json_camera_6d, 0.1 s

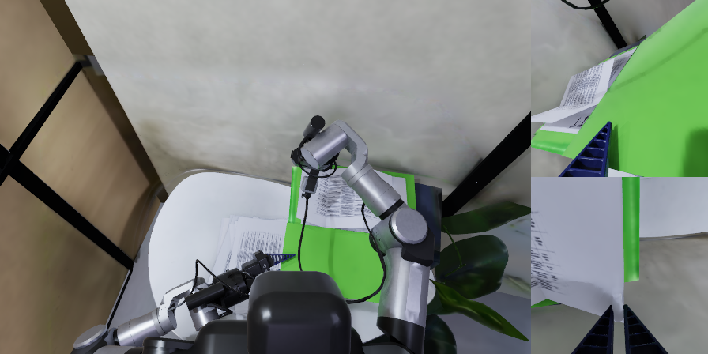R 126 -39 1144, -9 22 97, -98 -21 -5, 12. L 80 235 1014, 91 -31 27, 31 95 6, 24. Camera 1306, -1 -50 -87
{"right": {"position": [0.126, -0.039, 1.144], "rotation": [-0.193, 0.952, -0.236, -0.977, -0.210, -0.048], "gripper": 0.012}, "left": {"position": [0.080, 0.235, 1.014], "rotation": [0.273, -0.033, -0.961, 0.311, 0.949, 0.056], "gripper": 0.024}}

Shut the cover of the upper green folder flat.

{"right": {"position": [0.121, -0.034, 1.156], "rotation": [-0.198, 0.952, -0.234, -0.975, -0.216, -0.056], "gripper": 0.000}, "left": {"position": [0.080, 0.235, 1.014], "rotation": [0.273, -0.032, -0.961, 0.311, 0.949, 0.057], "gripper": 0.024}}
